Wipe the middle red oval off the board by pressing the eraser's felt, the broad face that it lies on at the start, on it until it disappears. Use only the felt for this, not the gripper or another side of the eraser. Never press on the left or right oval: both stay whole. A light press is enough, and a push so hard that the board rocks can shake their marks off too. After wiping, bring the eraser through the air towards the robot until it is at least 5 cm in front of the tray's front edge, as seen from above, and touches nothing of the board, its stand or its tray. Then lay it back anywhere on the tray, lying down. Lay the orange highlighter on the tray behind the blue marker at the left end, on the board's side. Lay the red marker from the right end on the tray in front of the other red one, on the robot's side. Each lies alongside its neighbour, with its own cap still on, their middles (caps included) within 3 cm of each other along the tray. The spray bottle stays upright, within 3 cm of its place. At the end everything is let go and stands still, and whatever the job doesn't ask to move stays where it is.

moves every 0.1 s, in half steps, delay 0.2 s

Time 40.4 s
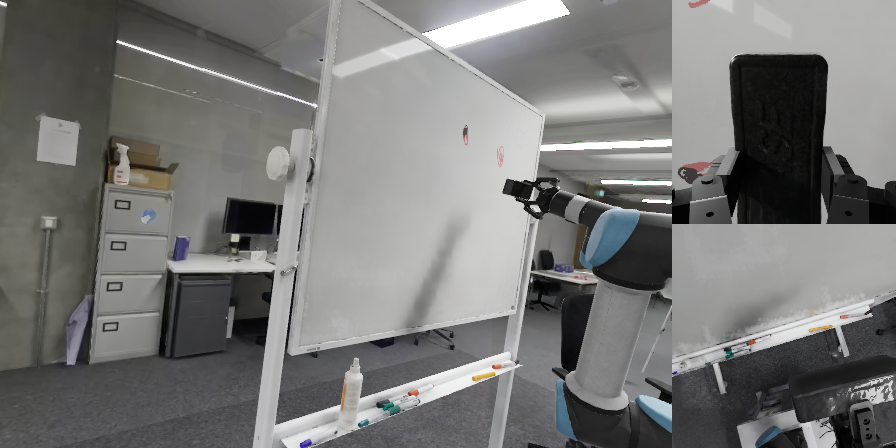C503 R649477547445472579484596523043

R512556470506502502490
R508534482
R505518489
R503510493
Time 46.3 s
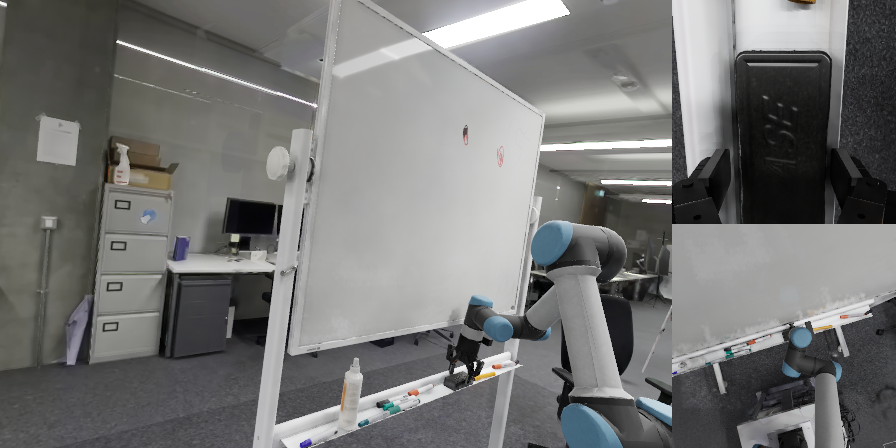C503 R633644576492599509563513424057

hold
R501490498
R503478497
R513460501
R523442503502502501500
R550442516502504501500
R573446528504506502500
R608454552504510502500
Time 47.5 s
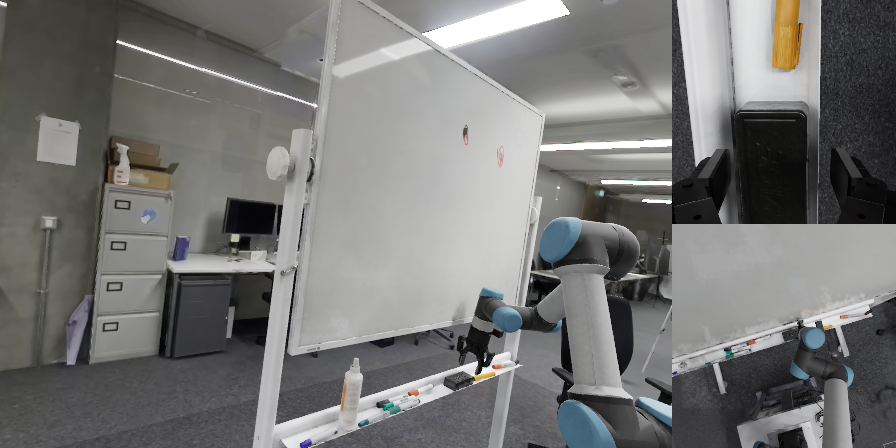C503 R649635584491599511559514421057

R673488640500514500488
R673492646500514500487
R671496650498514499487
R668498648498514499487
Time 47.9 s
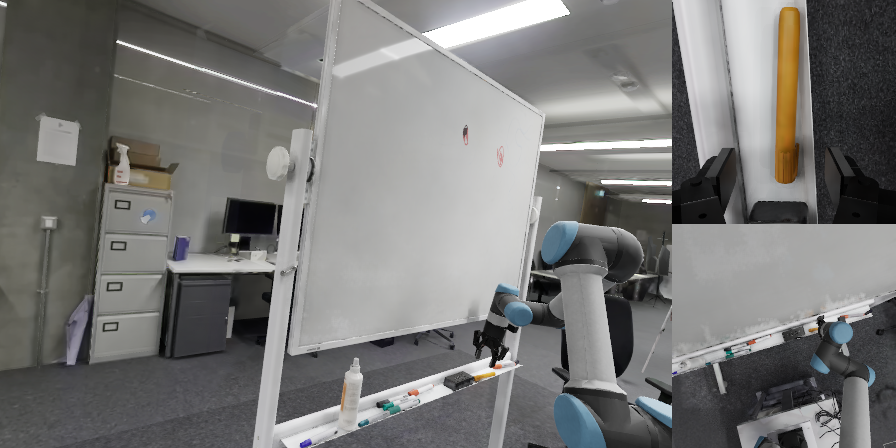C503 R667633598492599512555515418046

R663498644498512499487
R648498629498512499489
R632500614498510499491
R603500586498508499494
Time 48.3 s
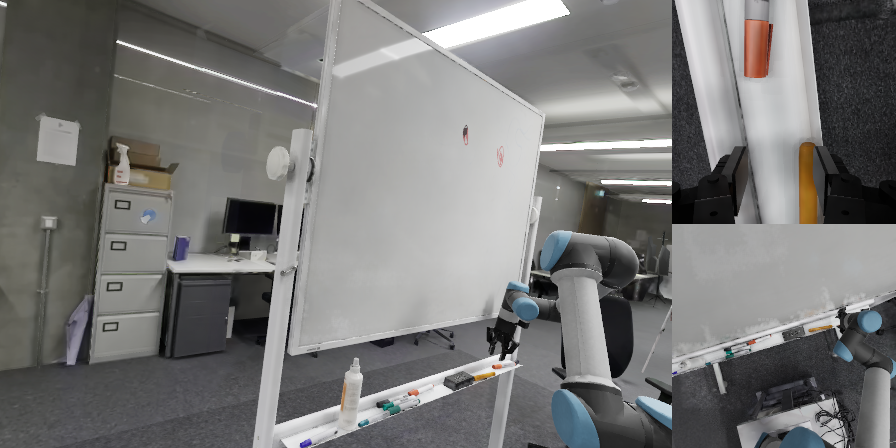C503 R688632618493599512550514415033

R579500566498506499495
R552502541
R532502522
R520502510
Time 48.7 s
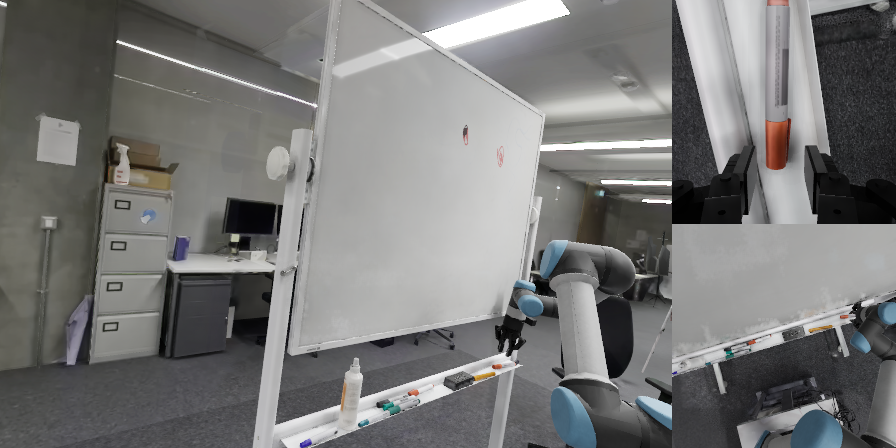C503 R697632626493599512548514413028

R511502505
R508502501
R506502500
R507502499
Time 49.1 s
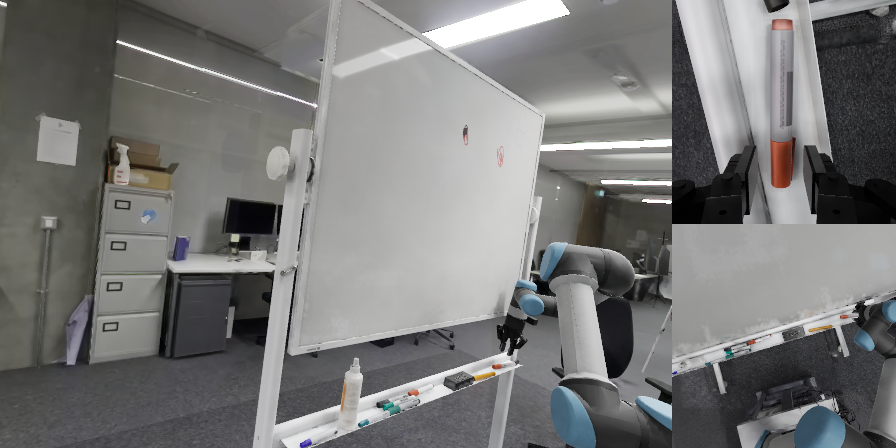C503 R699632628493599512548514413028

R505500498
hold
hold
hold
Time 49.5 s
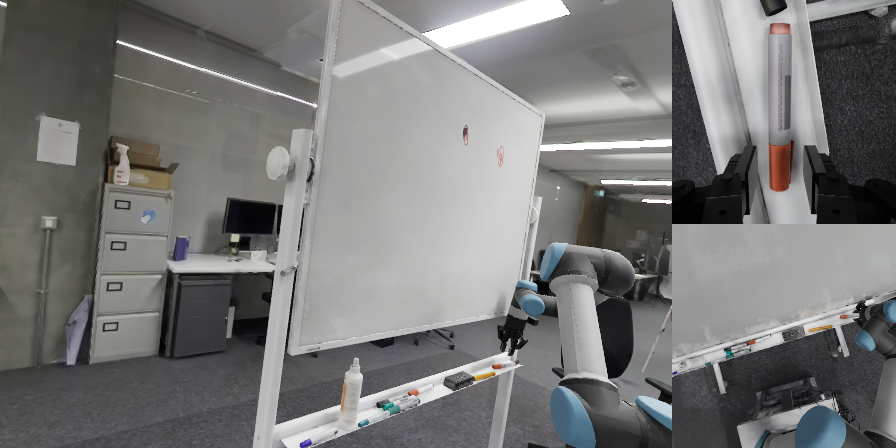C503 R700632628493599512548513413028

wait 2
R499508502
R500516504
R504540512
R508562518498502499500
R509570521
R509570521
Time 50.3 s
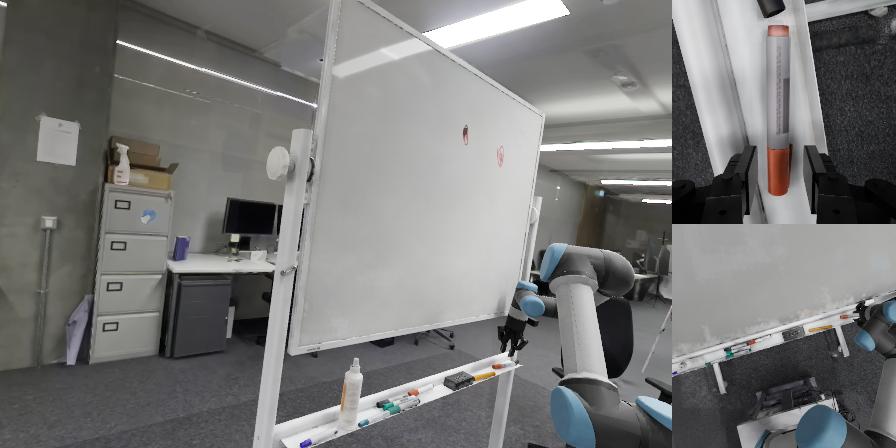C503 R700635628493599511548513413028

R506564518
R505556515
R502548510
R501542509
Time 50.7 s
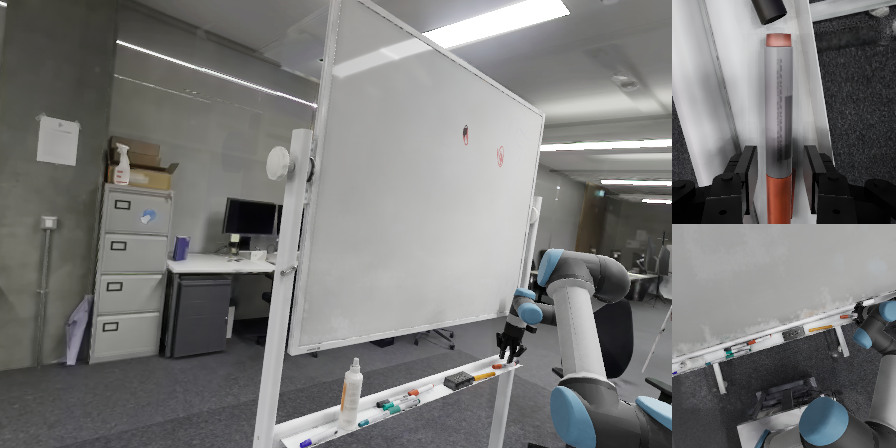C503 R701643630494599511547512413028

R500530506
R500520504
R498512504
R498506504
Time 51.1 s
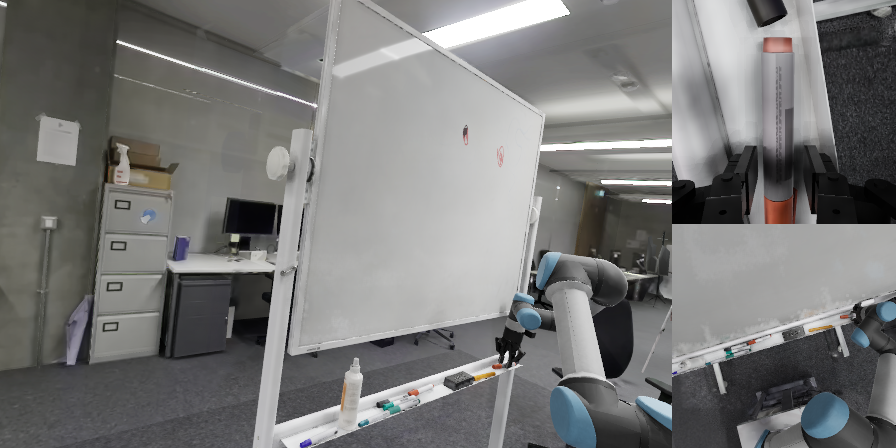C503 R701648631494599511547512413028

R498504504500502500472
R499500502500502500472
R499500502498500499472
hold
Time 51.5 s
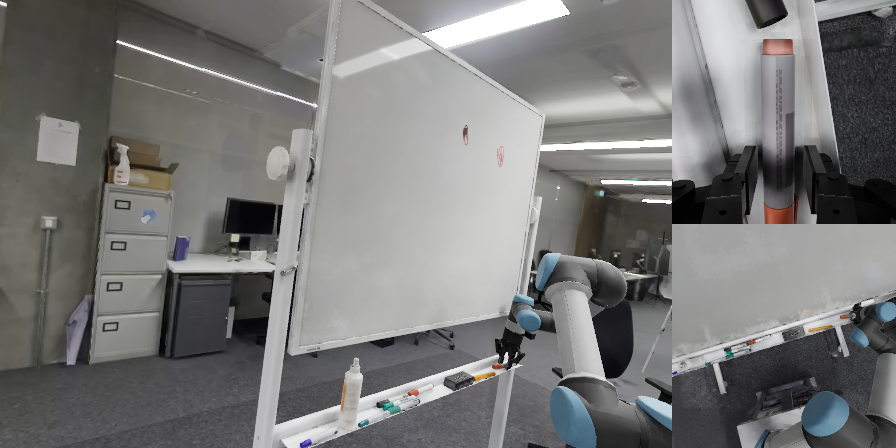C503 R701648631494599511546512412022

R498500499498500499485
R496500498500500500485
R496500498500500500485
hold
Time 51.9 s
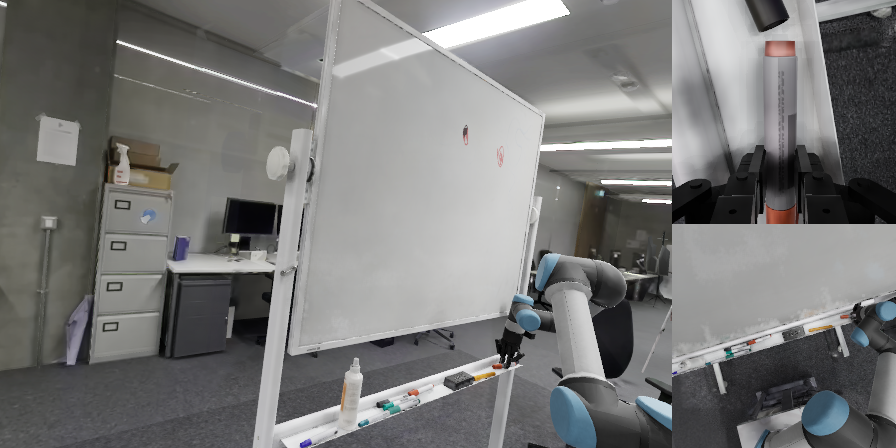C503 R702648632494599510546512412016

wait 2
R500488496
R500478494
R494456484
R488434476500498500490
R467428454502494501490
R447430435504490502490
R416436404504486502490
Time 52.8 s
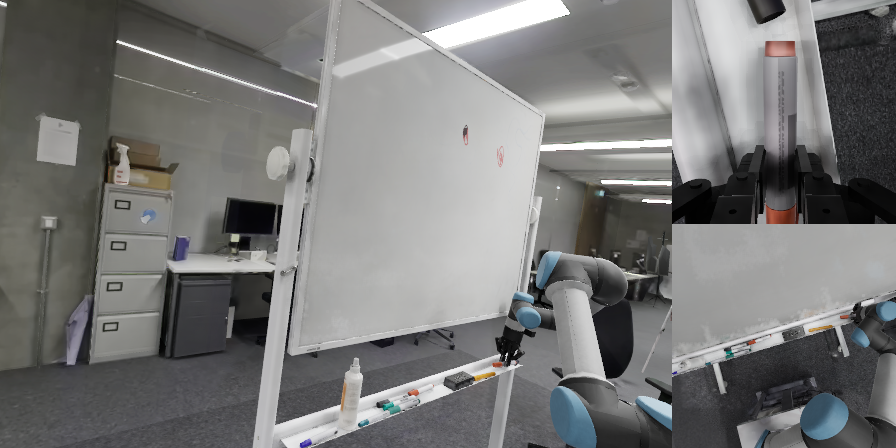C503 R700643629494599510547512413016

R391440383506482502490
R365450366504482502490
R349460354504484502490
R337472351502486501490
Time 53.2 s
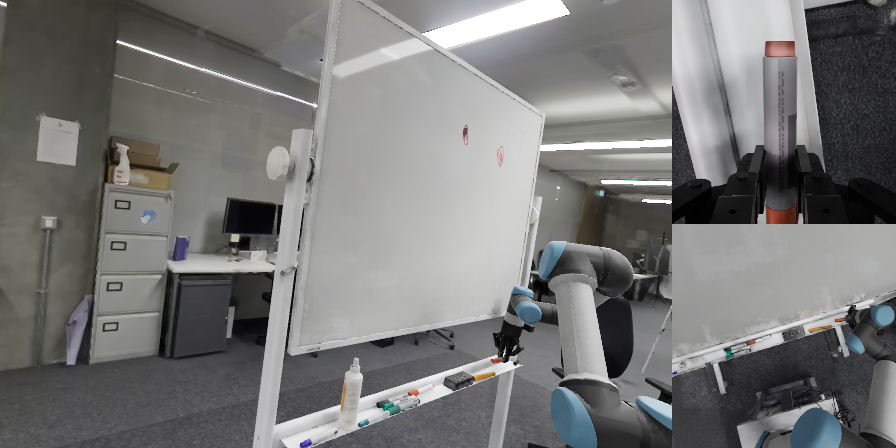C503 R690637618493599511552513415016

R329480350502490501490
R323486352502490501490
R323490354502492501490
R321492353500492500490
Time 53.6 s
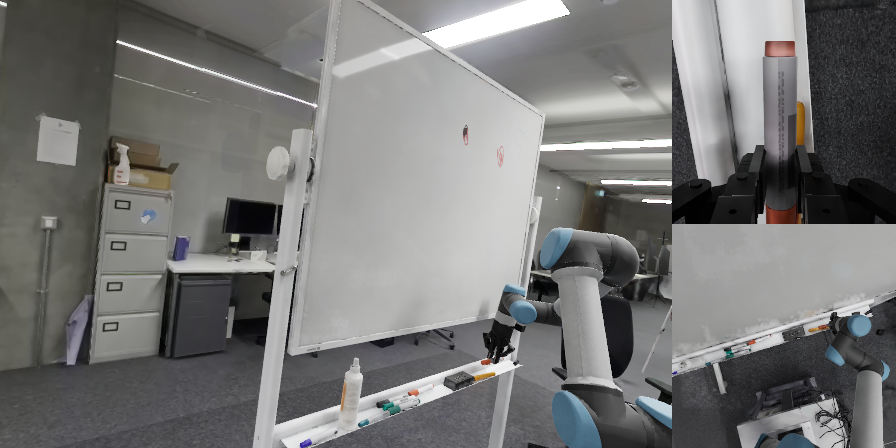C503 R667634598492599511557514419016

R321494353500492500490
R321494353501494498490
R321494353501494498490
R323494354501494498490
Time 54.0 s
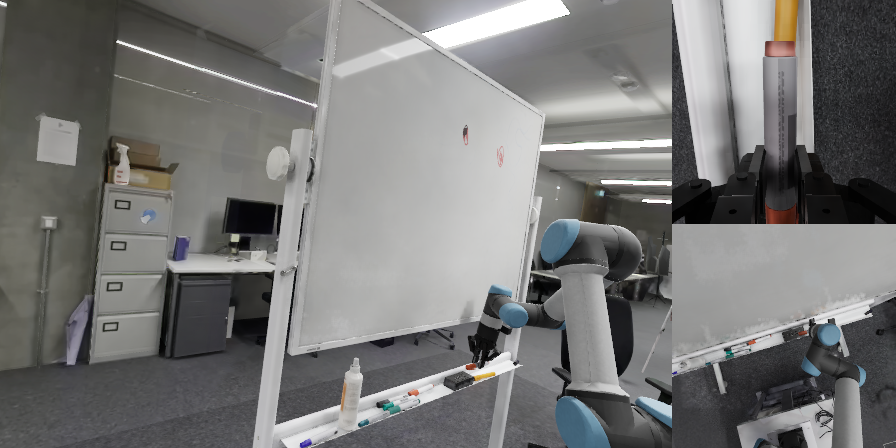C503 R645634580491599510559513421016

R323496354501494498490
R324496357500492500490
R325496358500492500490
R343496372502494501490
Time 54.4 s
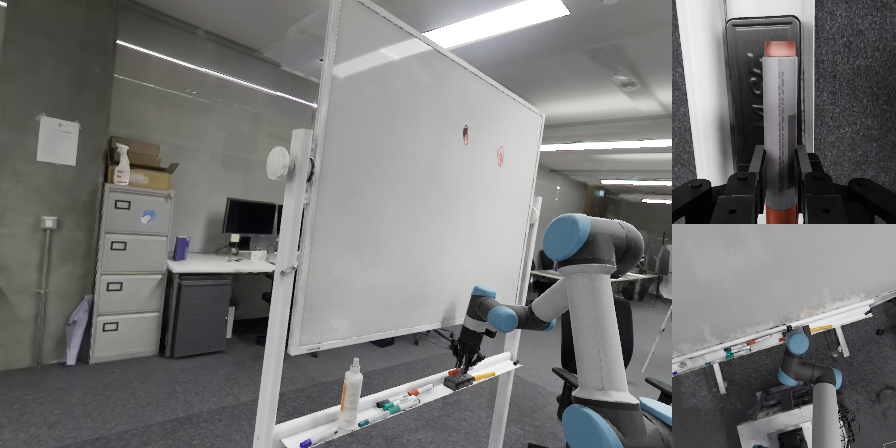C503 R623634563492599510562512422016

R360494385502494501490
R392494411
R419494434
R450494459
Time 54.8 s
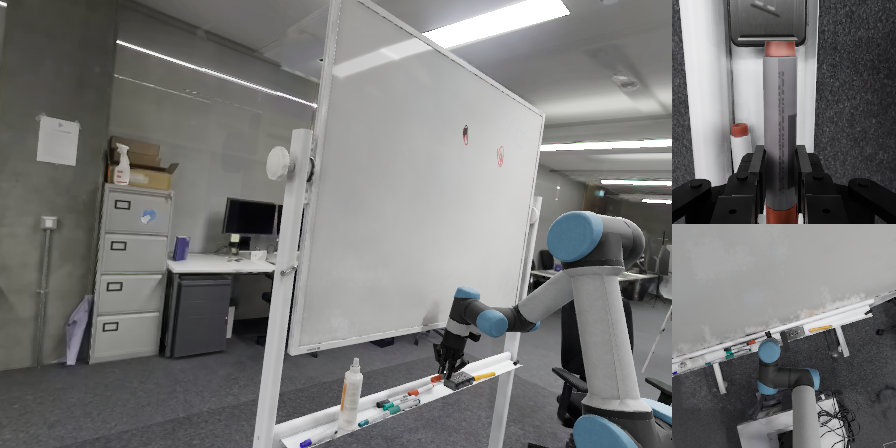C503 R606634549492599509564513424016

R471494477
R485494489
R493494495
R498496499
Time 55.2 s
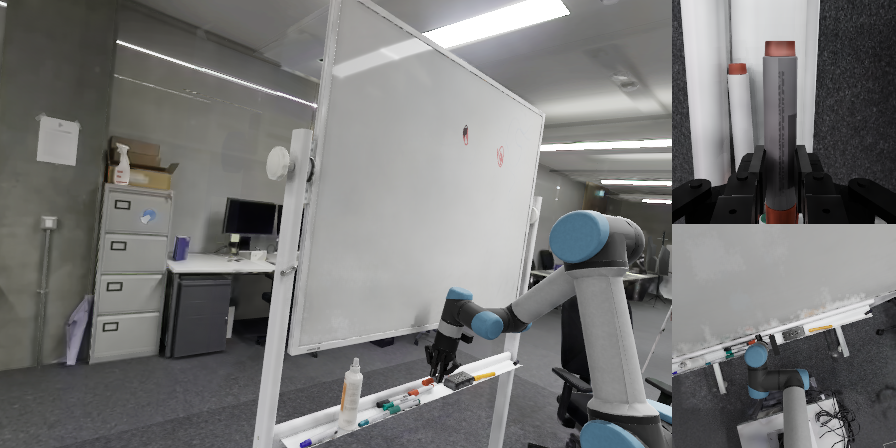C503 R601634545491599509564513424016

hold
R503498503
R503500503
hold
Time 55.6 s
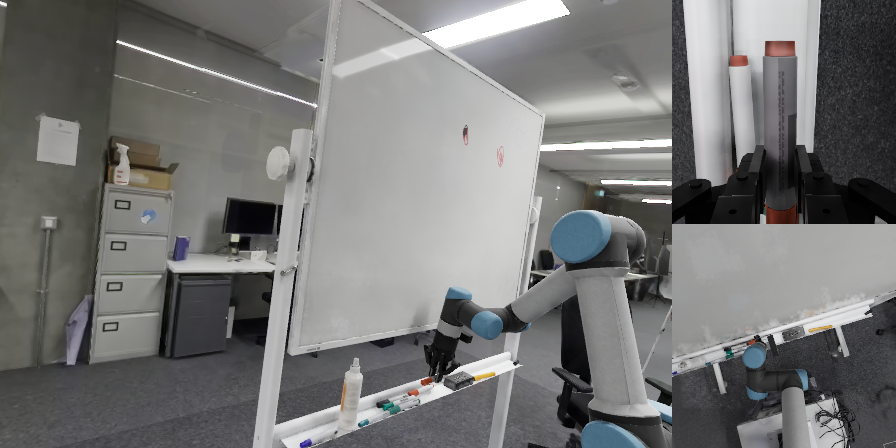C503 R601634545491599510564513424016

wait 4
R499512502
R498522504
R496542505
R495560507
R495564507
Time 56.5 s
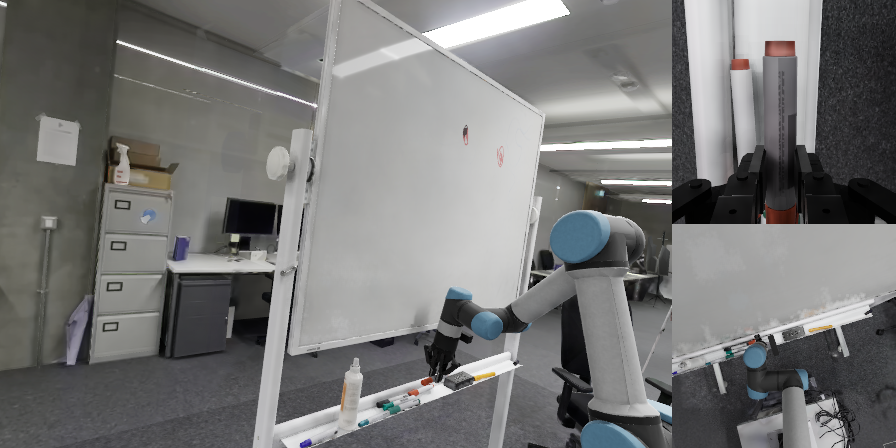C503 R601635545491599510564514424016

R493564506
R494558504
R495550502
R496538500
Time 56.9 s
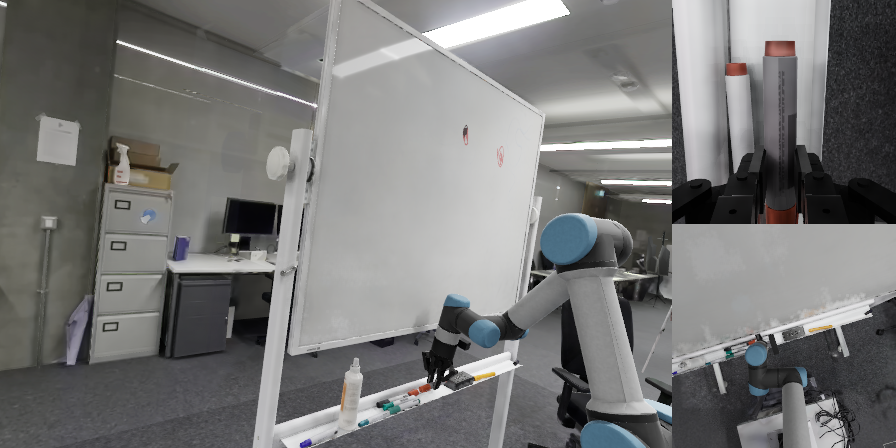C503 R600642546491599510564514424016

R496526498
R497516497498500499514
R497510497498500499507
R497506497498500499507
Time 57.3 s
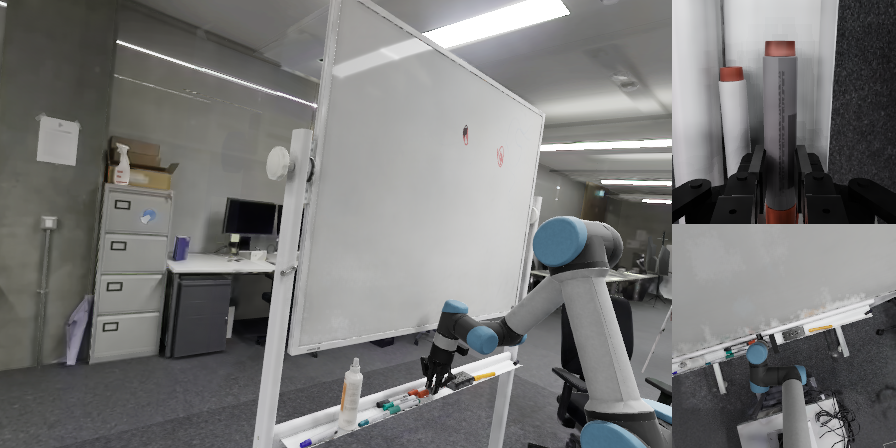C503 R600646547491599510564514424016

R497504497498500499507
hold
hold
hold
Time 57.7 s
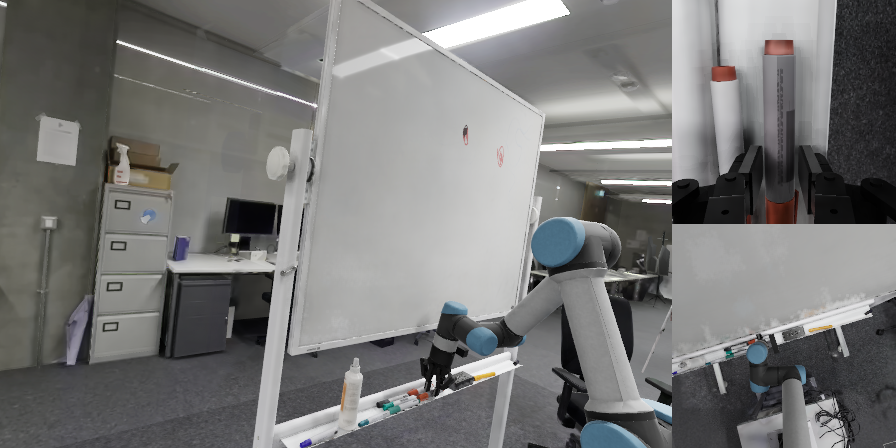C503 R600647546492599509564513424023

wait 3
R502490501
R503480499
R513460501
R520442504
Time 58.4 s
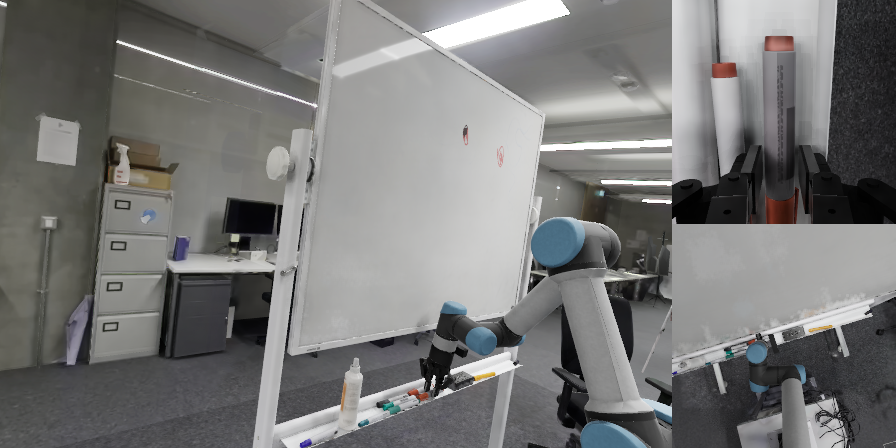C503 R600646546492599509564512424023

R542438518502502501500
R564440533504504502500
R596446555504508502500
R622450571505510504500
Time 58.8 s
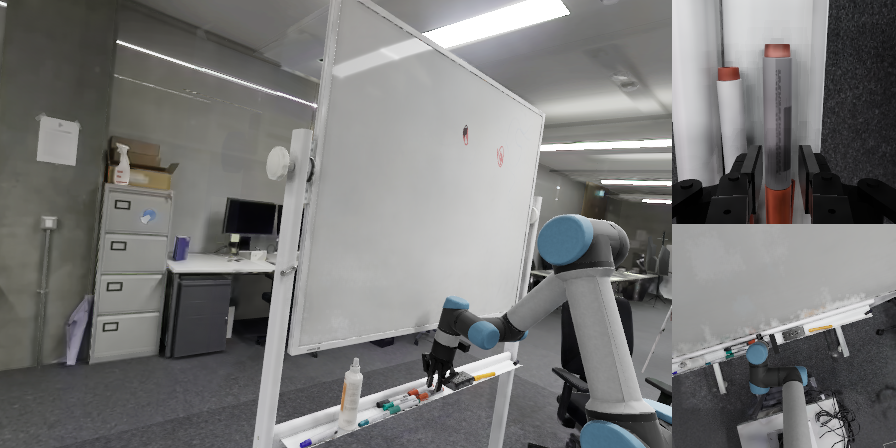C503 R603640547492599509564513424023

R646458591503510503500
R660464604503510503500
R668476616502508501500
R671482626500508500500
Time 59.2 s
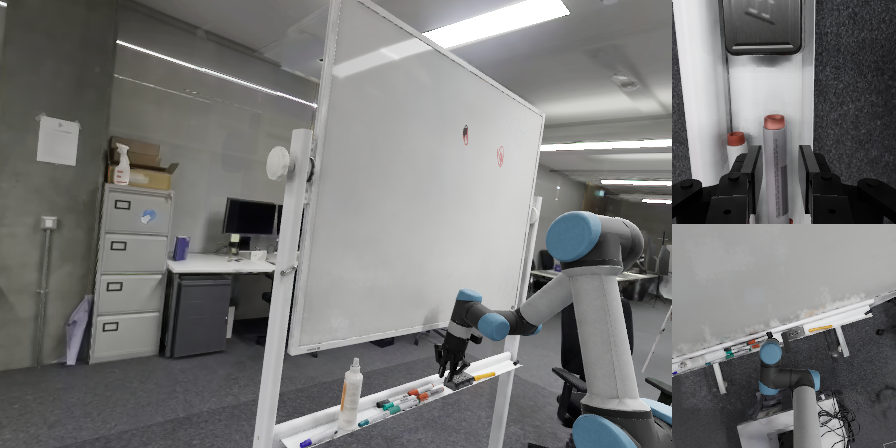C503 R617635556491599511561514422023

R672488633500508500500
R673492635500508500500
R668494633498508499505
R664496631498508499505
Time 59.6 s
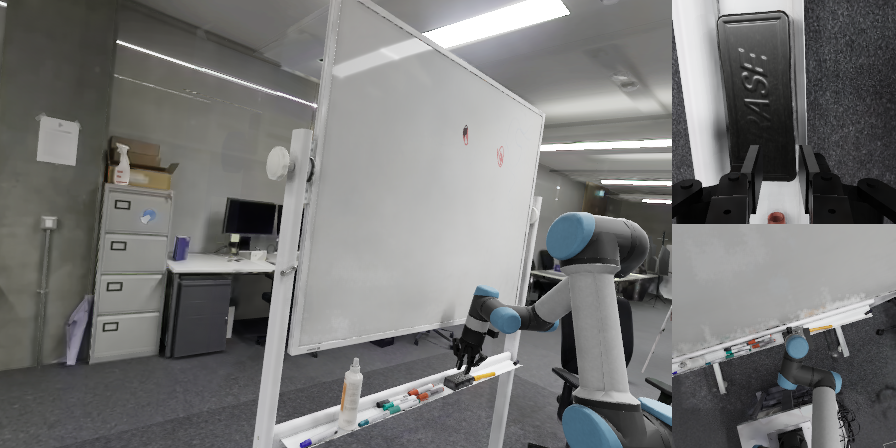C503 R637633572491599512558515420023

R647498616498506499505
R631500602498506499505
R599500578
R576500558
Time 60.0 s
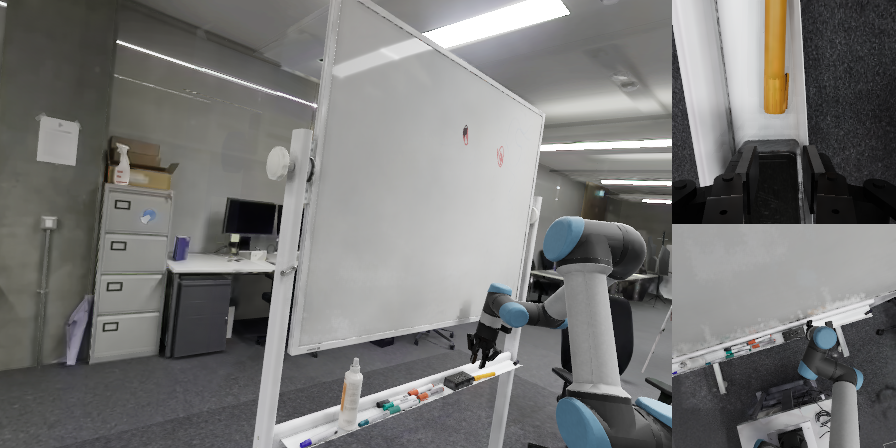C503 R657632588492599511556514418028

R549500538
R532502522
R519502512
R511502505
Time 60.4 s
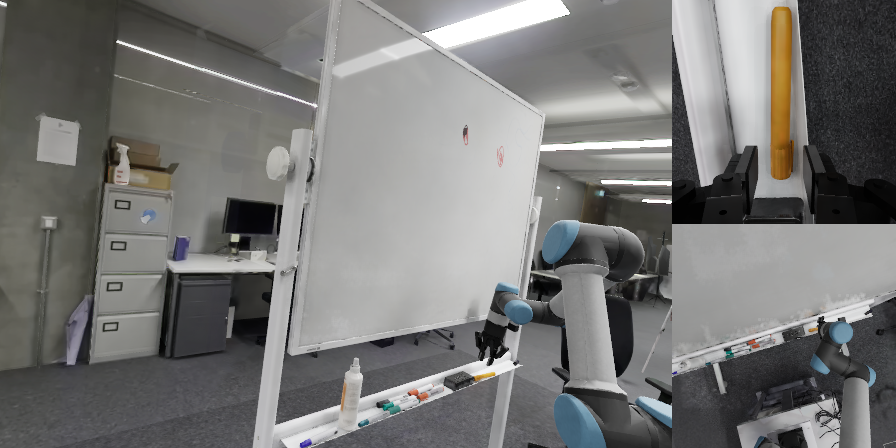C503 R663632593492599511555513418028

R507502503
R506502500
R504502500
R504500502
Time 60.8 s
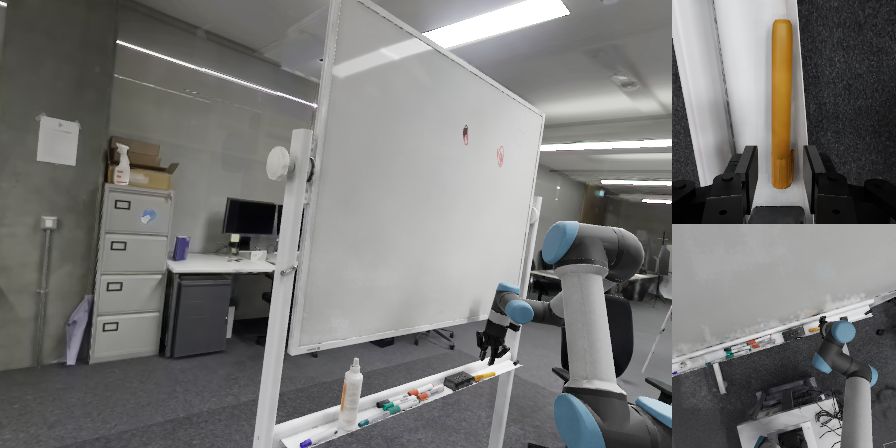C503 R664632594492599511555513418028

R502500501
hold
hold
hold
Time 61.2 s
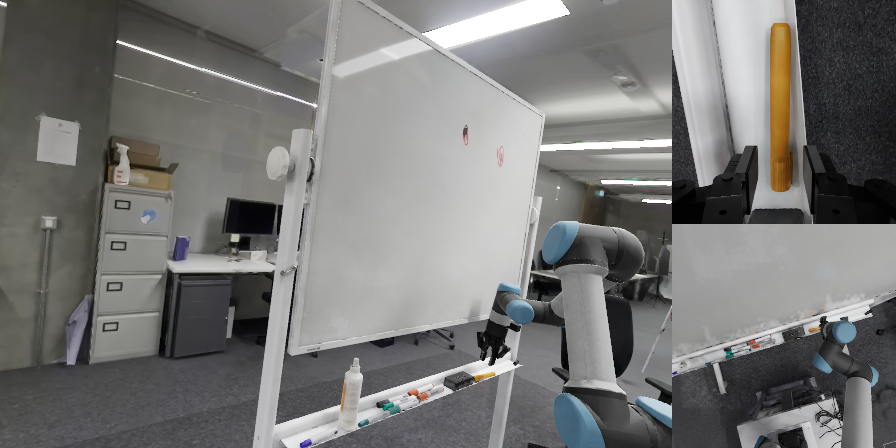C503 R665632594492599511555513417028

hold
R497510501
R497518503
R494540508497502497500
R490560513495502496500
R490566513495502496500
R488566512
R489558511
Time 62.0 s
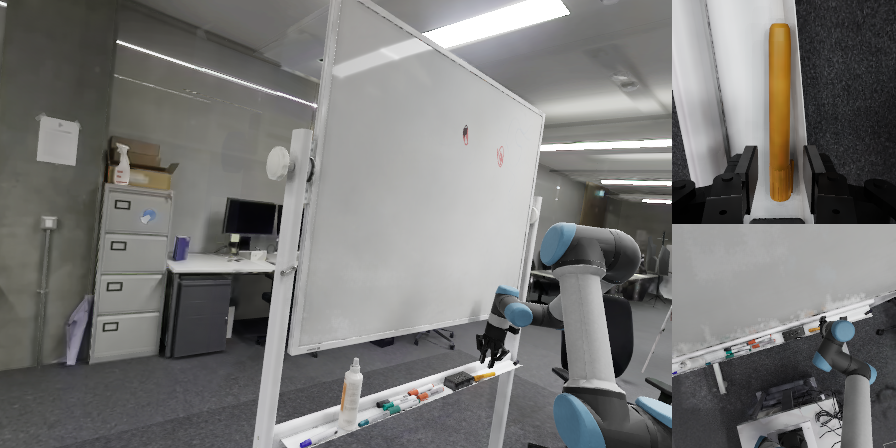C503 R664637595493599510554512417028

R490550509
R489542511
R488534514
R488528514
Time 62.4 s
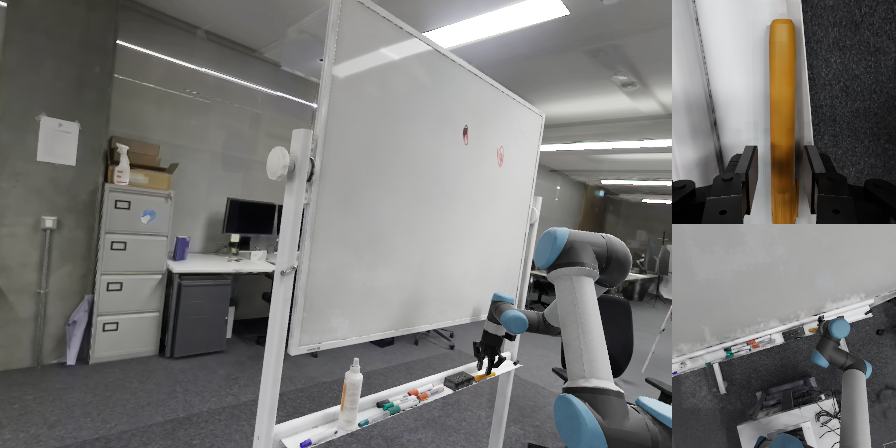C503 R663645596494599509554510417028

R487522516
R490516513
R492508510
R493504506
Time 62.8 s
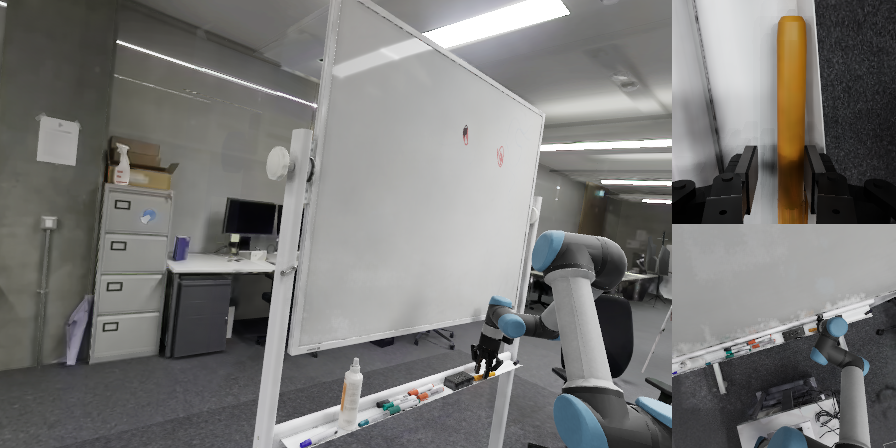C503 R663648598494599508554510417028

R495502502
R495500502500500500473
R496500500500500500473
R496500500500500500473
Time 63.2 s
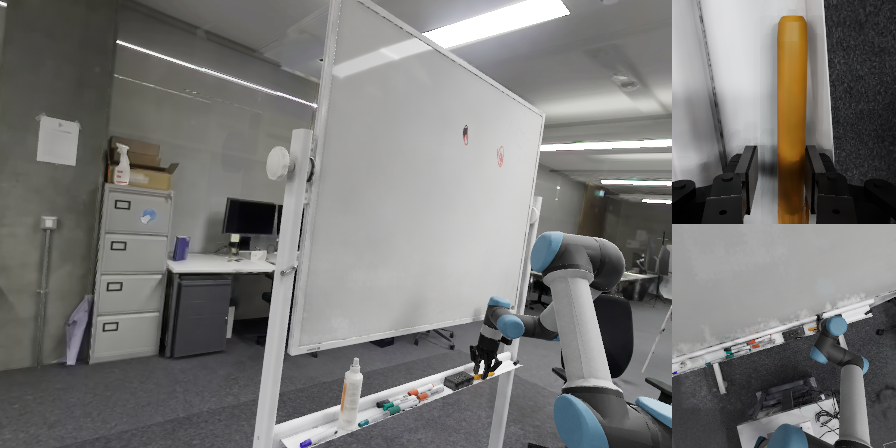C503 R662648598494599508554510417028

hold
R498500499500500500485
R500500500500500500486
R500500500500500500486
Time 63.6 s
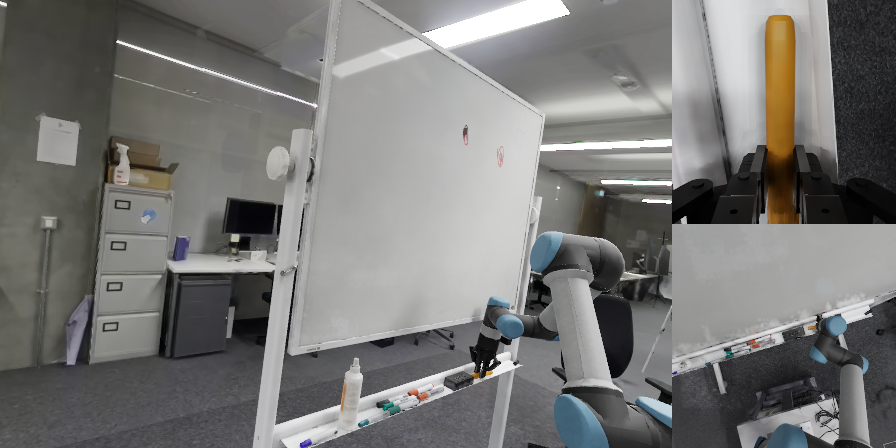C503 R662648599494599509554510417014

hold
R503490499
R503480499
R500458489
R496436483
R482430460502498501490
R466432436504496502490
R441438402506494502490
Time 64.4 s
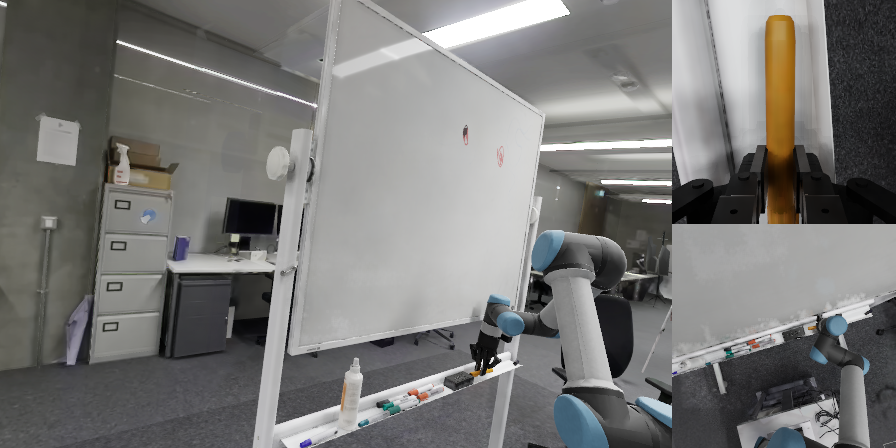C503 R661643597494599509554510417014

R423442374507492505490
R402448351507492505490
R387452336507492505490
R373462327507492505490
